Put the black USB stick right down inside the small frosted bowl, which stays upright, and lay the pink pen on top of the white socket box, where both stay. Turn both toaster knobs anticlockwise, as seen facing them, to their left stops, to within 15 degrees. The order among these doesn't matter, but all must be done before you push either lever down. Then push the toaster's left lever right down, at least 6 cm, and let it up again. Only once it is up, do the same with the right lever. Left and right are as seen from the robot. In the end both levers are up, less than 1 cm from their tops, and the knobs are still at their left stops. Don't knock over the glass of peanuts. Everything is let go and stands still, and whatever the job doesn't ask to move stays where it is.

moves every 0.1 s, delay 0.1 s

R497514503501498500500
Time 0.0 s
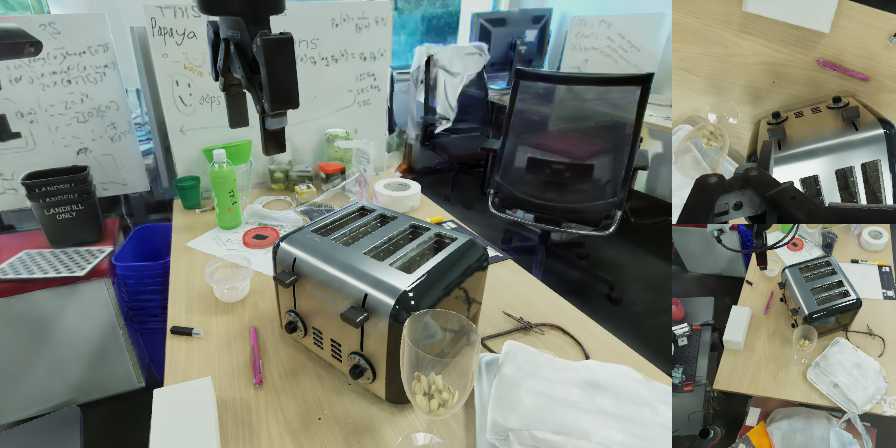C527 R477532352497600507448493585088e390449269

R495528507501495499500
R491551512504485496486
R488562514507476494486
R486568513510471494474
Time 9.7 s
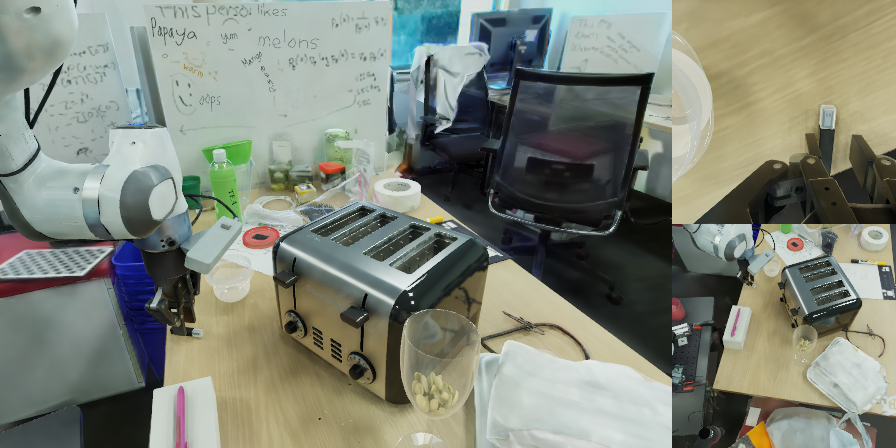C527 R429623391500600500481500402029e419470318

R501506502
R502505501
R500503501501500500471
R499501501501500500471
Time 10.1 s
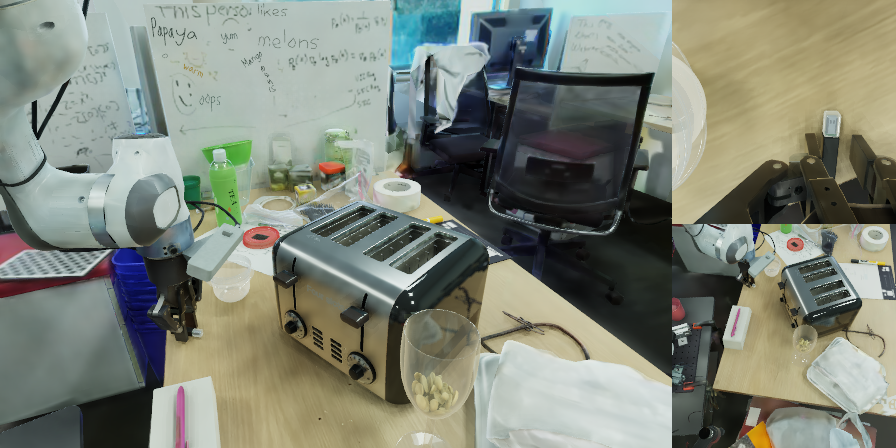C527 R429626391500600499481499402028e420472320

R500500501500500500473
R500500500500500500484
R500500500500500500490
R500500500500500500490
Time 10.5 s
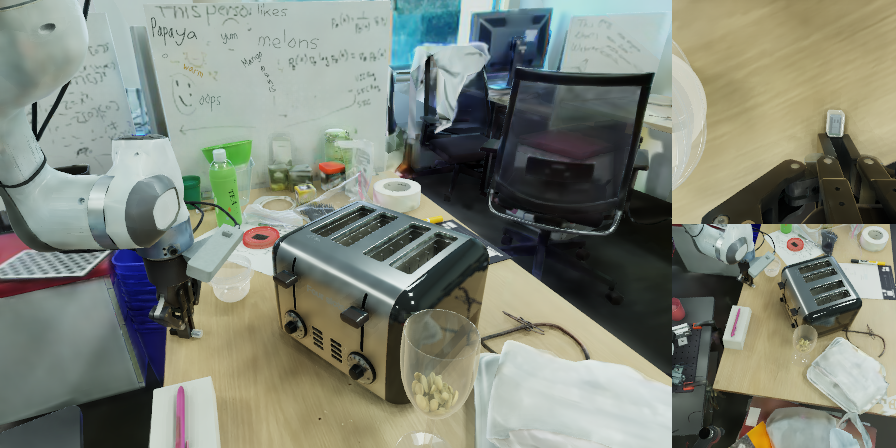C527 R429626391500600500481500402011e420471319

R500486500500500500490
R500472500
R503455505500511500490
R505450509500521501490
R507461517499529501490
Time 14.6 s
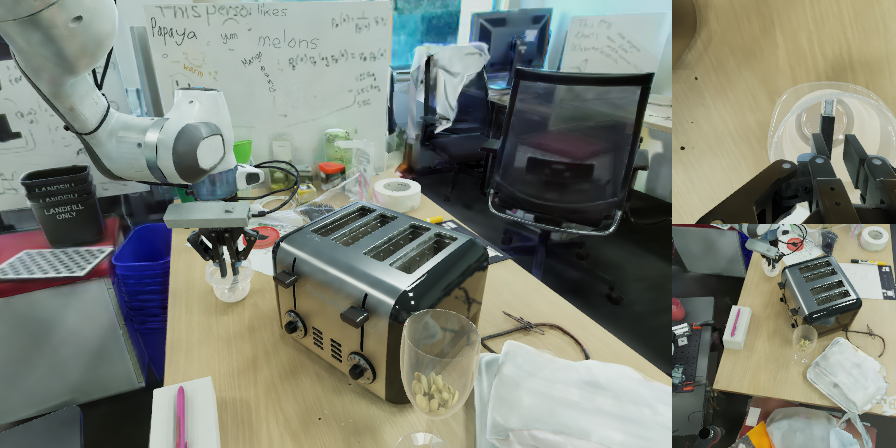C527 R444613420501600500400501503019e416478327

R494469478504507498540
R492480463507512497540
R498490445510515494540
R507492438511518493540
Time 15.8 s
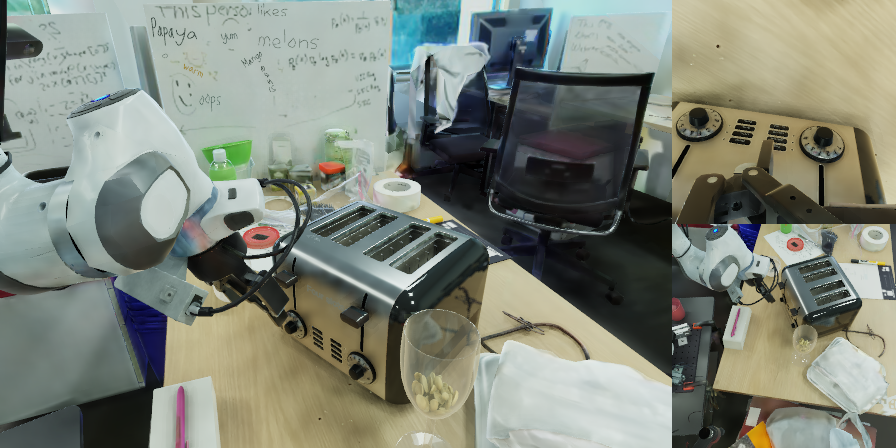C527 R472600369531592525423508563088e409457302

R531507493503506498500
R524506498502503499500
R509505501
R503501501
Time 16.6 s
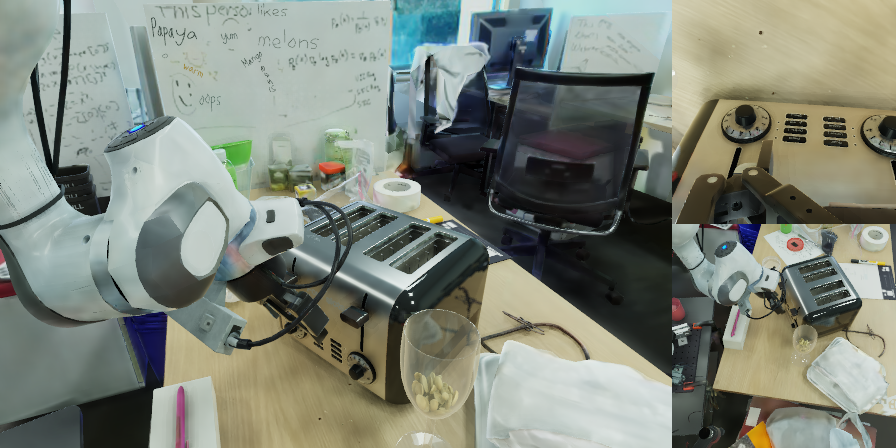C527 R484603366535590526428508569088e414461308

hold
hold
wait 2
R505514502
R510527504
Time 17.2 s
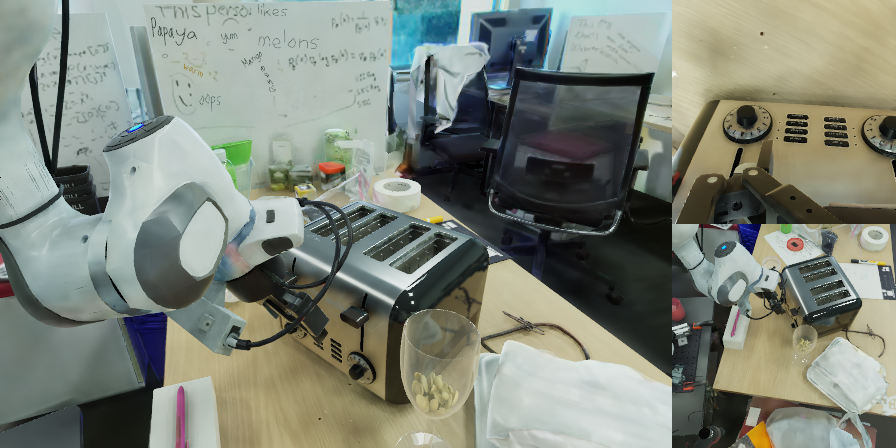C527 R484603365535590526428507570088e415462309

R514535507
R513531508
R510522507
R509519505
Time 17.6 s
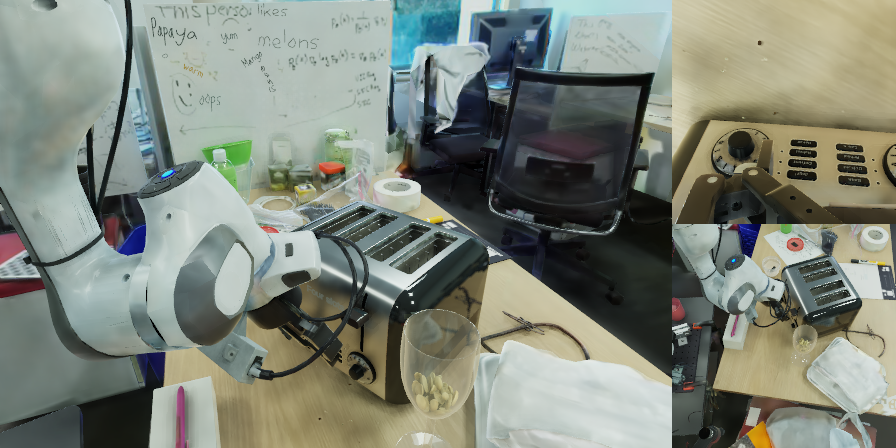C527 R489616367535590526428508569088e421471318

R508511501
R508504497
R506501496
R503504498
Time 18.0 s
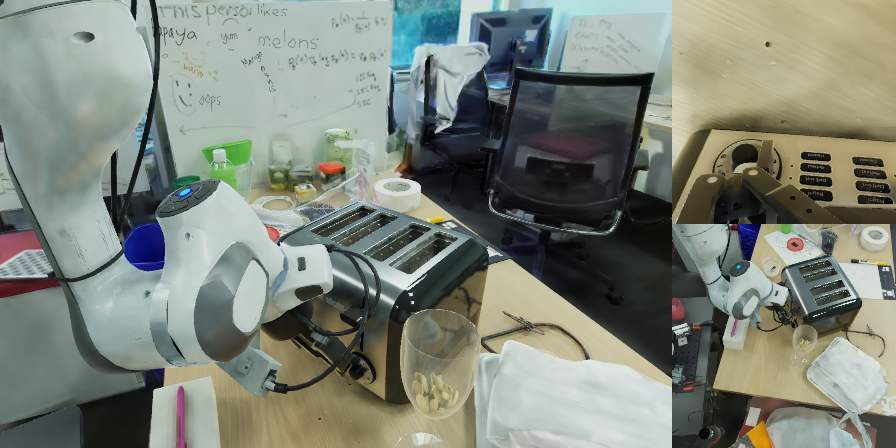C527 R492619367535590527429507570088e424475321

R502507499
R502509499
R504509498
R505508497
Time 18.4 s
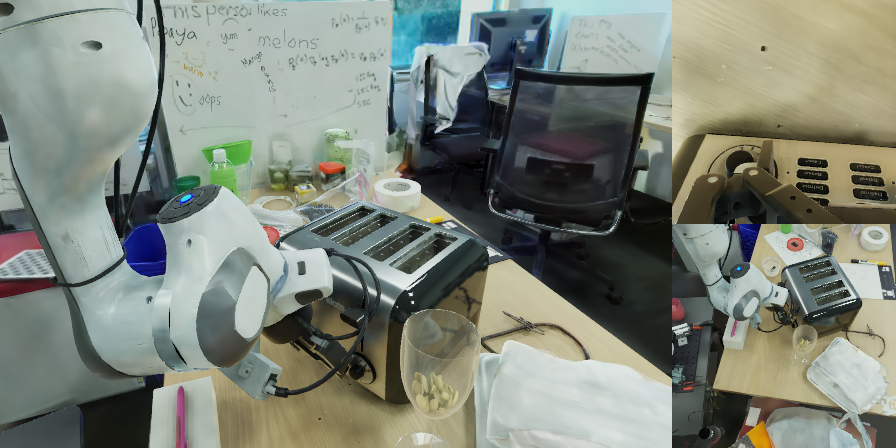C527 R491621367534590527428507569088e425476322

R505508496
R506508496
R501505500
R495501508
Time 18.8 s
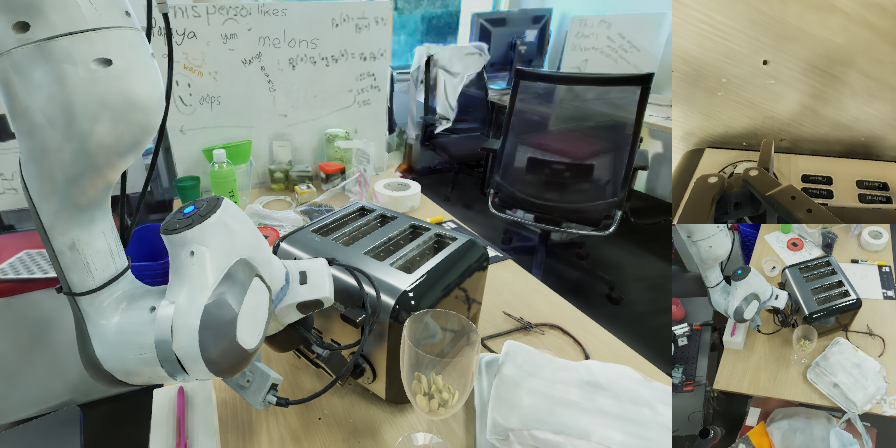C527 R492624366535590526428507570088e425478323

R494491508
R498483502
R505485494
R507494493
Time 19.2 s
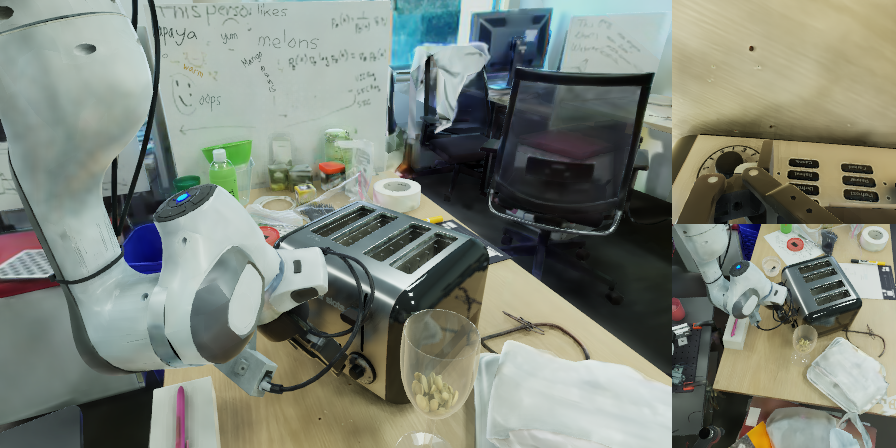C527 R490620368535590527429507570088e424476323

R505506495
R503506500
R503507499
R504507499
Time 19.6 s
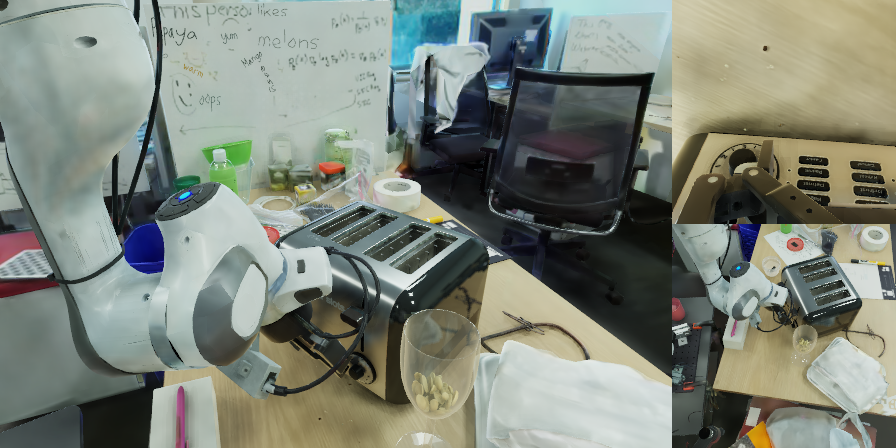C527 R491621367535590527428507569088e425475321

R505507498
R506507498e507505501
R506507497
R506507497
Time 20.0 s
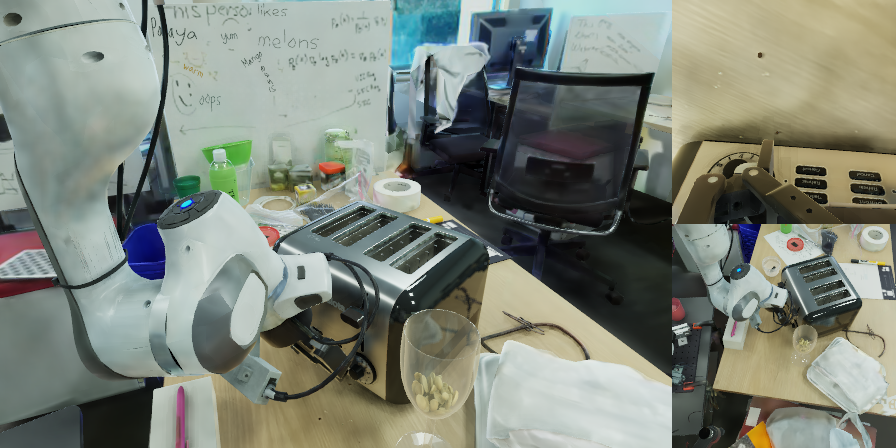C527 R491623367534590527428507569088e426477322

R500504501
R494502509
R494486507
R498471500
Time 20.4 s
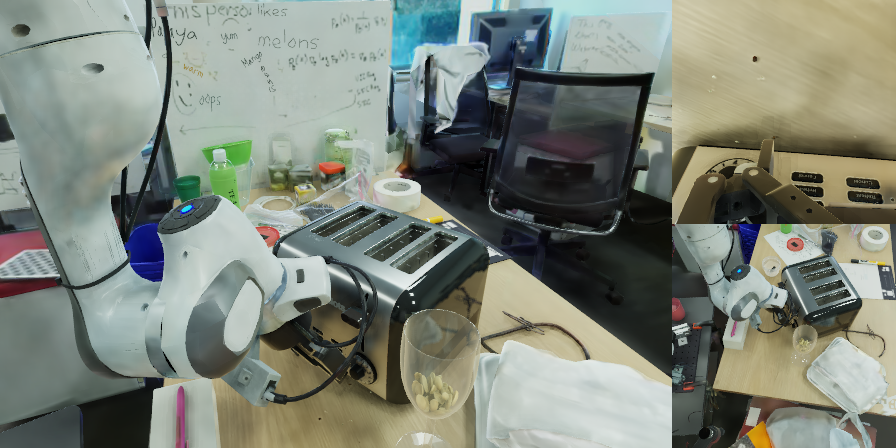C527 R490624368535590527428507569088e426477322

R501475495
R499491498
R499507500
R501504503
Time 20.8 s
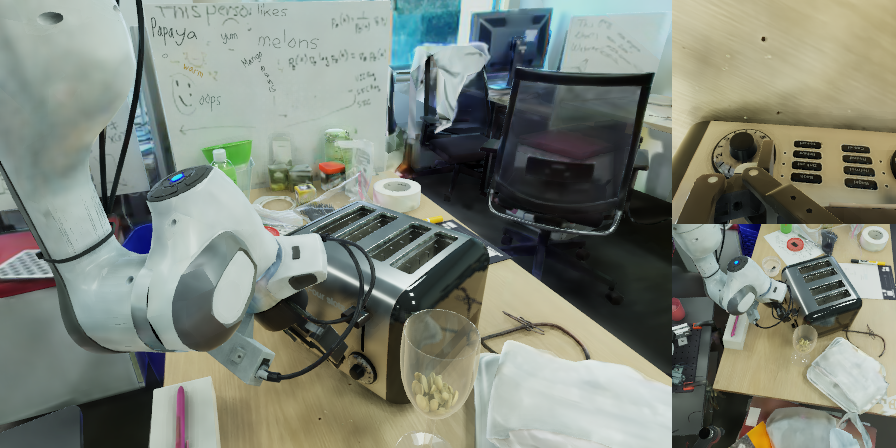C527 R490617367535590526428507569088e423471317

hold
hold
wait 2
R500509500503501503500
R499517500506503506500
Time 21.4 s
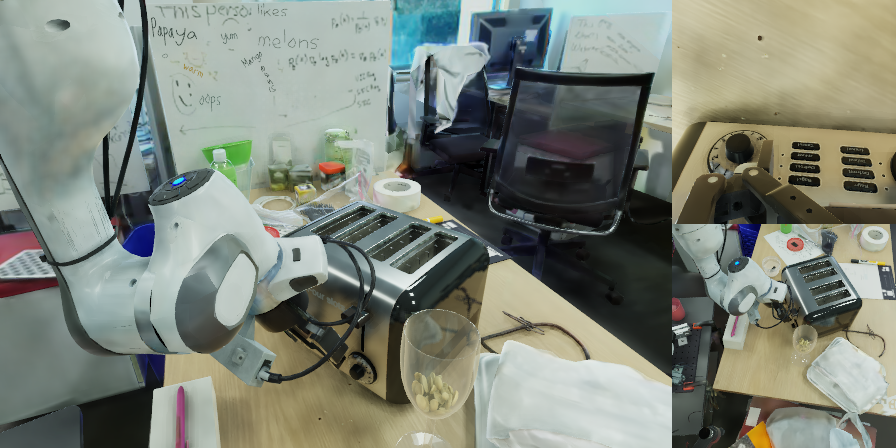C527 R490617368535590527429507570088e425473318

R501520500507503507500
R502516501506502506500
R495507508504501503500
R491501511
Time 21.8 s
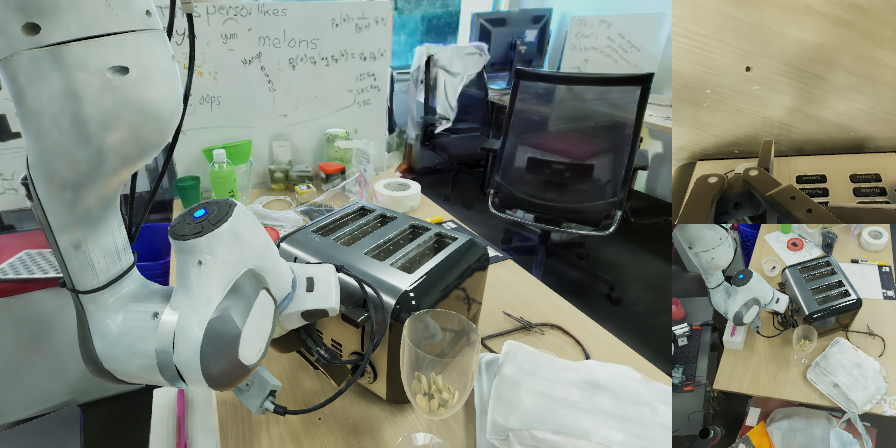C527 R490624368529590533432495573088e434477316

R492497508
R496494503
R497491503
R497490503
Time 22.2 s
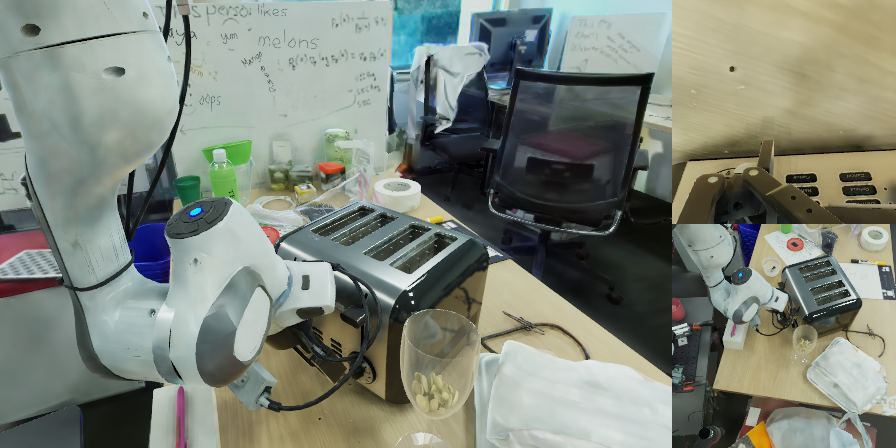C527 R489623369529590533432495573088e433476317

R496492504
R495492505
R494492505
R494492506
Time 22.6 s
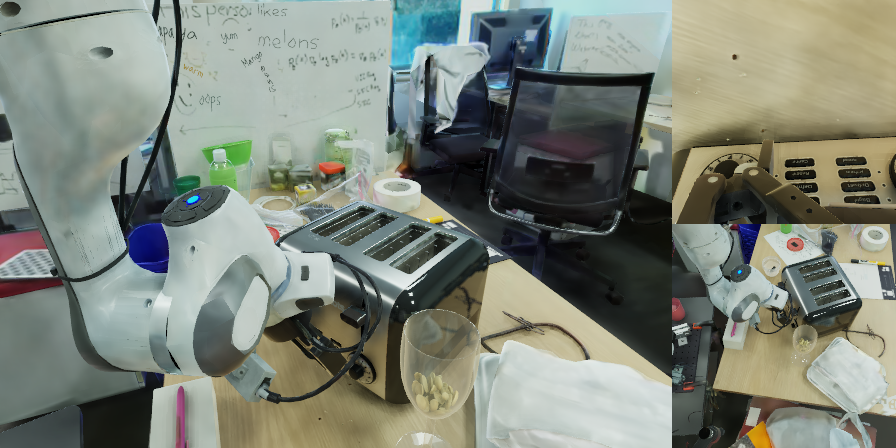C527 R489620369529590533432495573088e432474315

R498495501
R503499496
R505513494
R505524495
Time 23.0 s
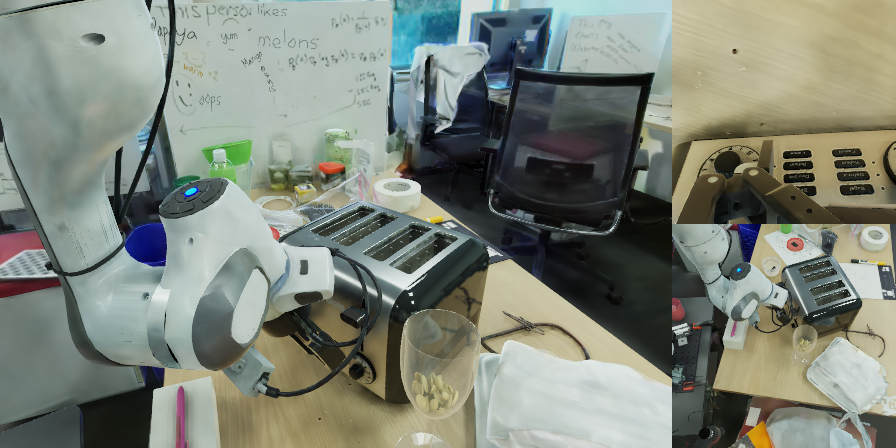C527 R489619369529590533432495573088e432473314

R497519505e509515511
R494505510e500504505
R494492507
R497492502
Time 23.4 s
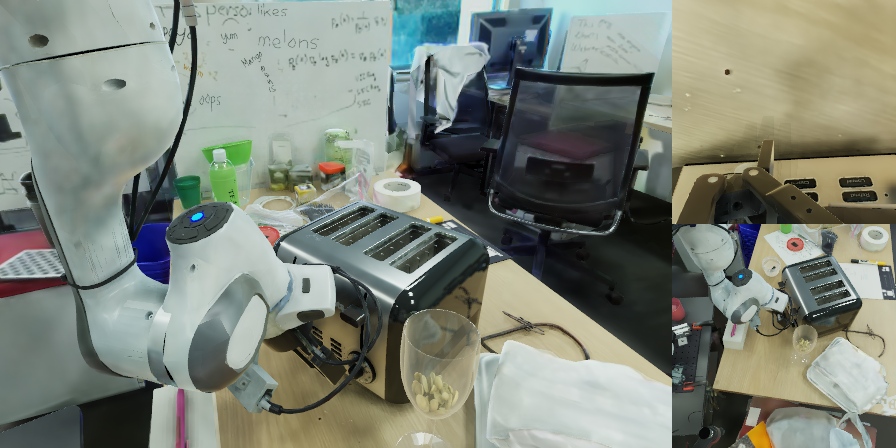C527 R489624369529590533432495573088e434477316

R497492502
R497492502
R497491503
R496491504
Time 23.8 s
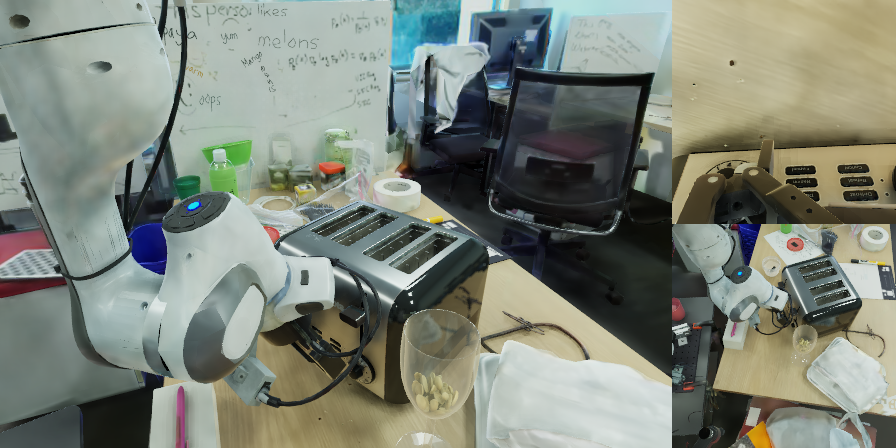C527 R489621369529590533432495573088e433475315

R495492504
R495492504
R499496499
R504499494
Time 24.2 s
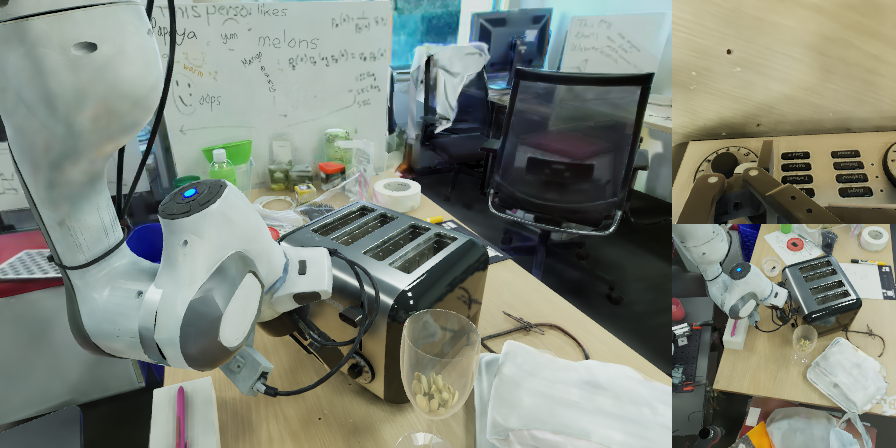C527 R488618370529590533432495573088e432472312

R501484488
R494466487
R490471492
R494491496
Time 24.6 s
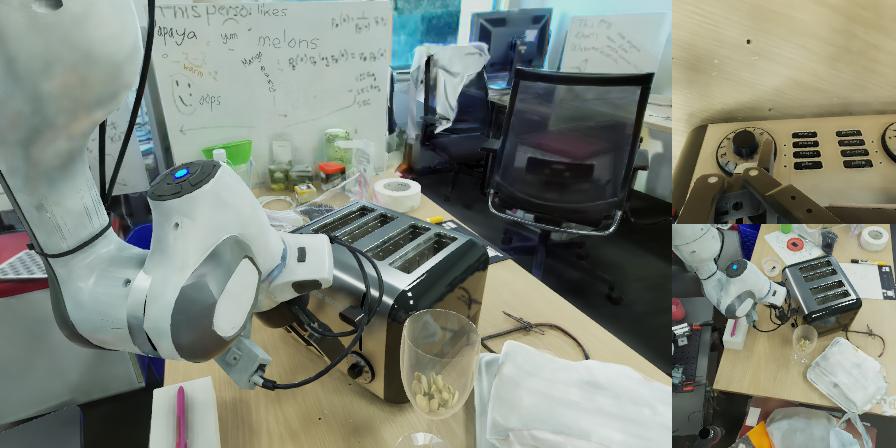C527 R488610366529590534432494573088e430467307

R500506501
R501503502
R500497500
R499498499
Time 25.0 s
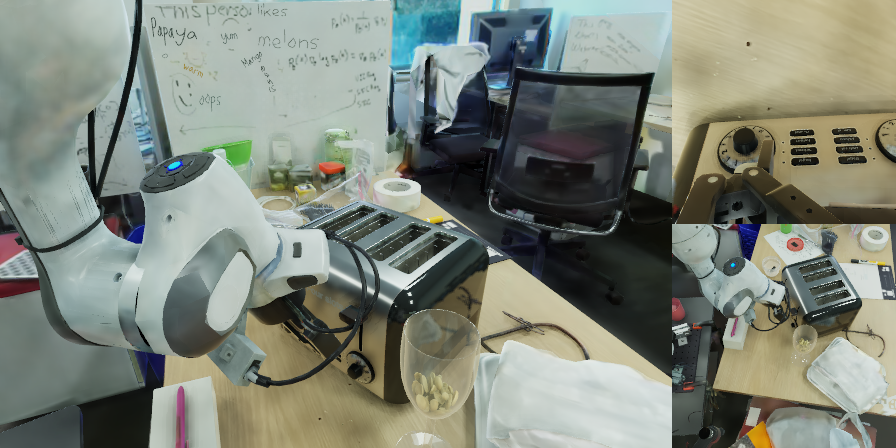C527 R487610366529590534432494573088e429466305

hold
hold
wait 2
R498490498
R496480495
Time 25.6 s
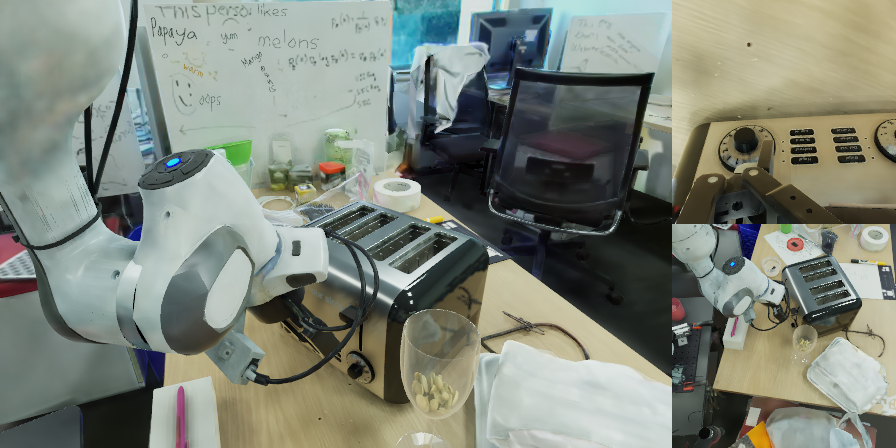C527 R487609366528590534432494573088e428464303

R494472492
R494471491
R496473496499501501500
R497473498
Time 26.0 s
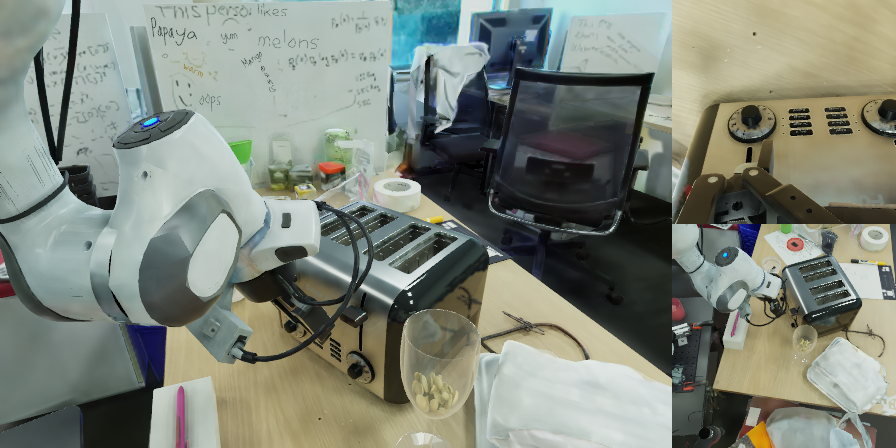C527 R485598364528590534432494573088e423458294

R499476507498502500500
R500480514498503500500
R500492519498503500500
R503500516
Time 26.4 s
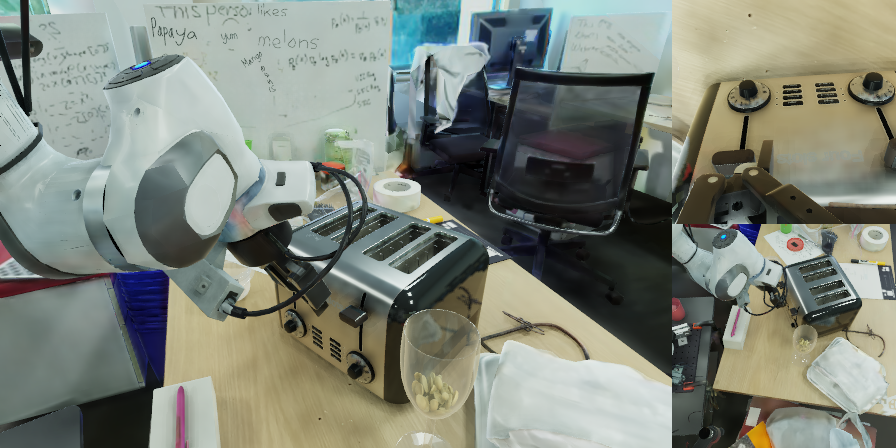C527 R485589368529590531434495575088e419455288

R503514507
R501521503
R500527500
R501530500
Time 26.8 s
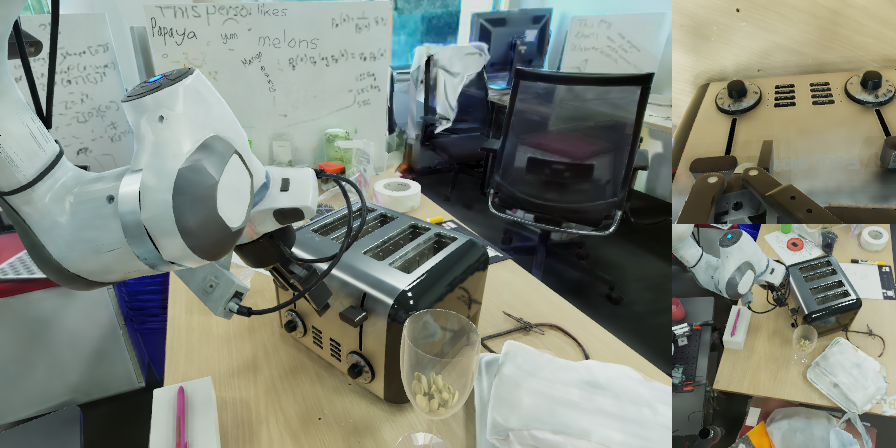C527 R486595370530590531435496575088e422457294

R501530500
R501525501
R501516501
R501512501
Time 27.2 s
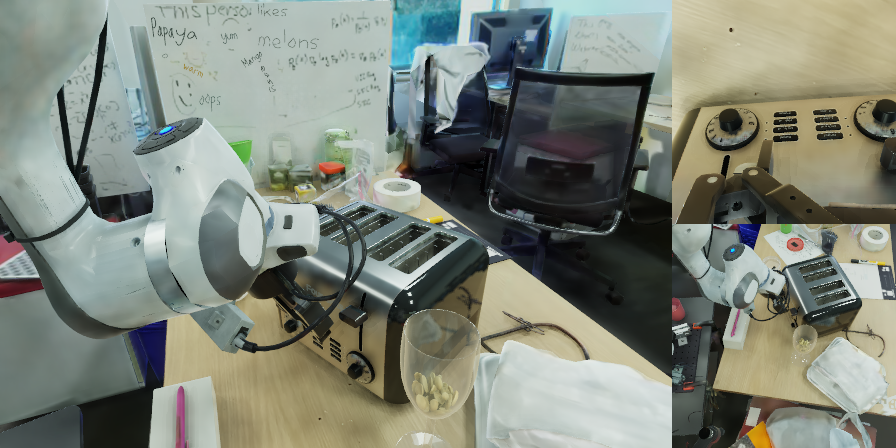C527 R485605370530590531434496575088e423463305

R501509501
R501508501
R501506501
R501506501
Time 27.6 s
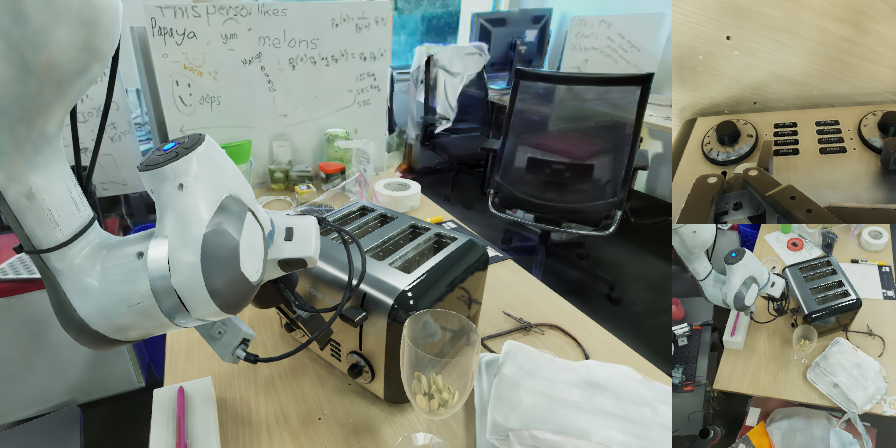C527 R485608370530590531434496575088e423465309

R501506501
R501505501
R501505500
R501505500
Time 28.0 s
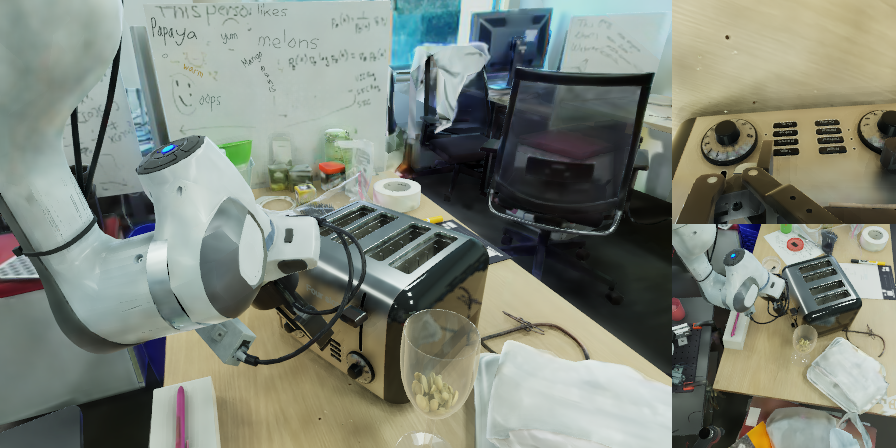C527 R485608370530590532434495575088e423465309

R501505500
R501505500
R501505500
R501505500
R501492500
R501478501
R501463500
R501459498
R499468497
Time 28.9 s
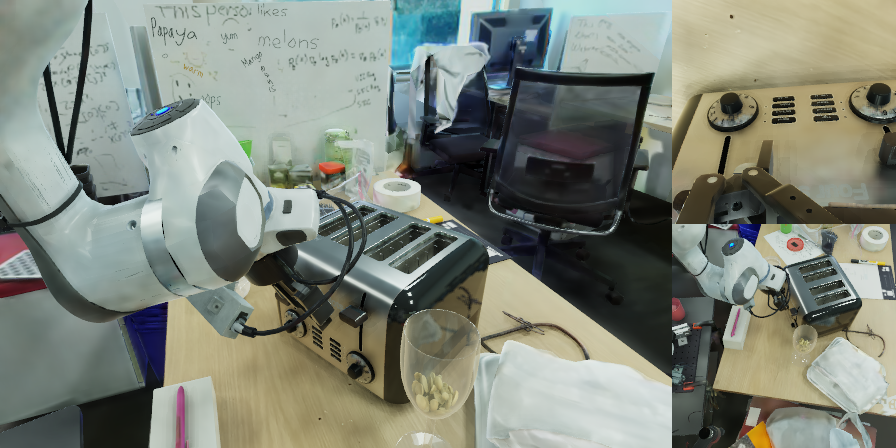C527 R486598371530590531435496576088e422460299

R498475498
R500484495498498501500
R503488492498496500500
R509494487499493500500
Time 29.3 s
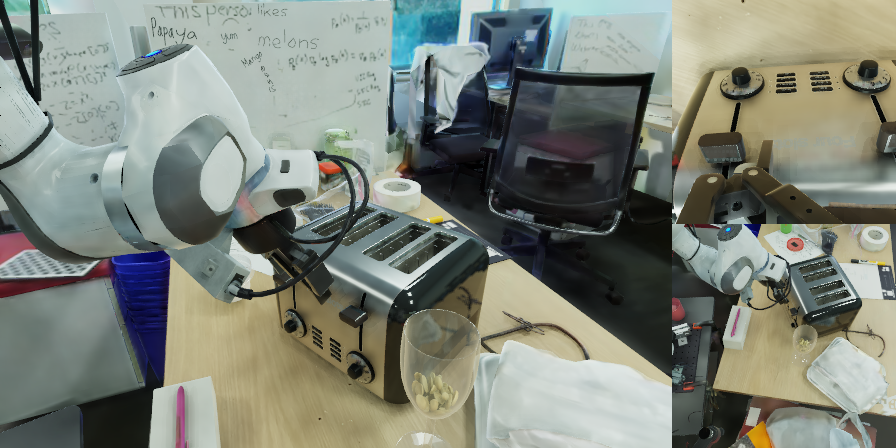C527 R487588370530591530433497574088e420455287

R511498487500490499500
R511503490500492499500
R507508495500494500500
R501515500500497501500
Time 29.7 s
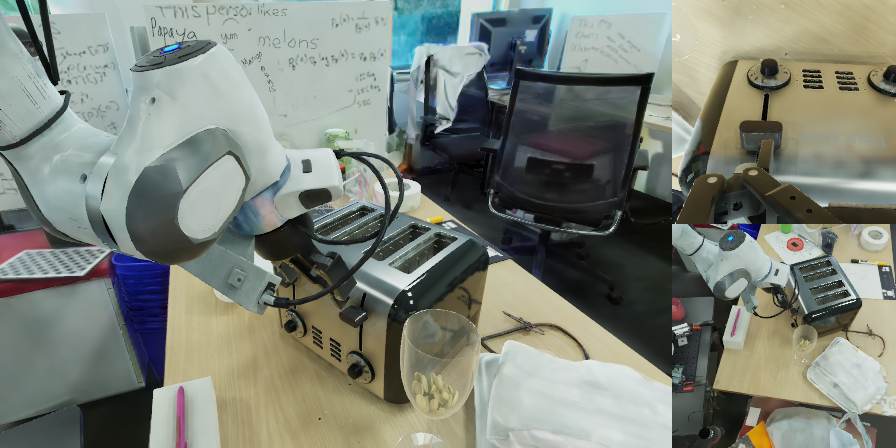C527 R491588365527590533425499566088e422455283

R503518500
R500526501
R499530503
R500530502
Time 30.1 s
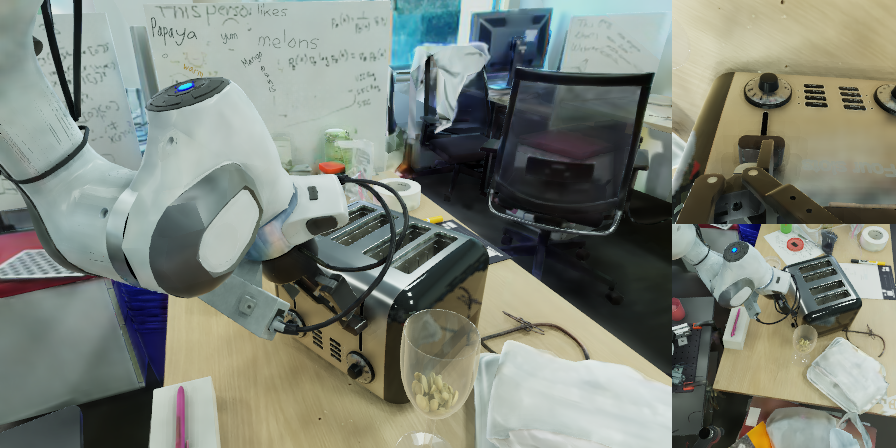C527 R491596364526591533424498565088e428458287

R500526501
R501517501
R500512501
R500509501
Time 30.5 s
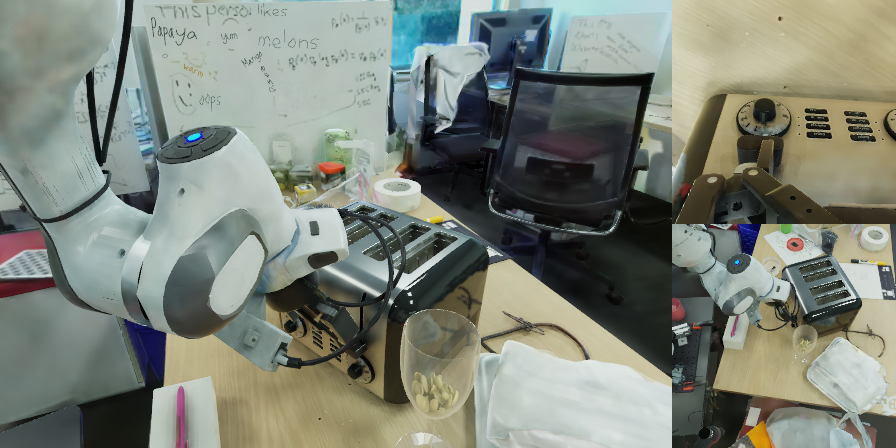C527 R491605364526591533424498565088e432462295

R500508501
R500508501
R500507501
R500505501
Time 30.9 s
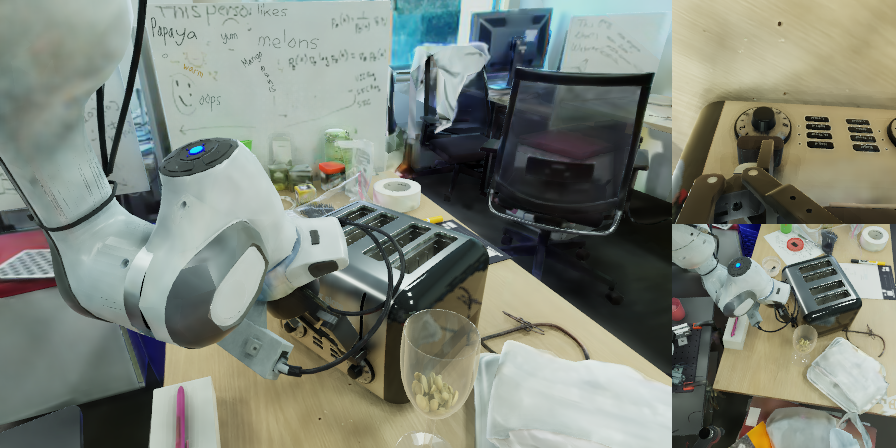C527 R491607364526590534424498565088e433464297

R500504501
R500504501
R500504501
R500504501
R500504501
R500504501
R500504501
R500490501
R500477501
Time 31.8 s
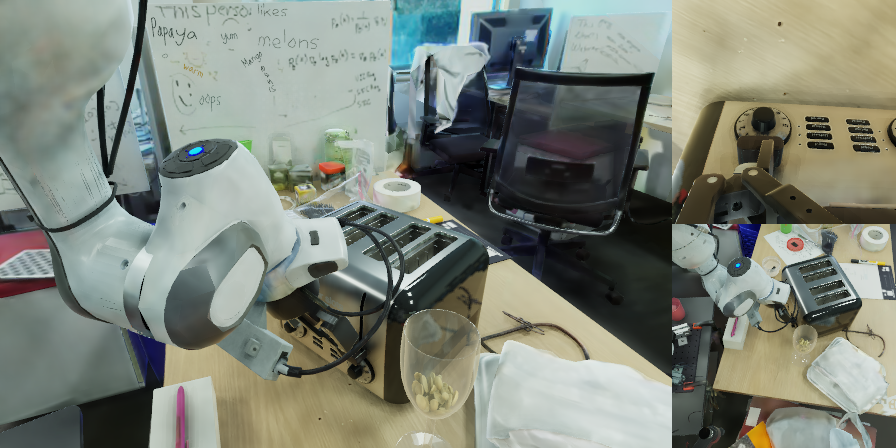C527 R491607365526590534424498565088e432463296

R501463500
R500460498
R499467498
R499474498
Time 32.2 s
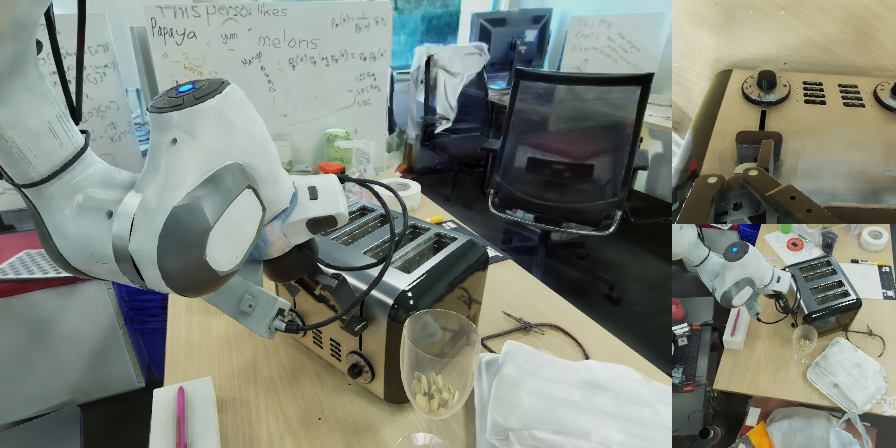C527 R492592365527590534424498565088e426457286

R494477498
R491481497
R490483497
R491487498
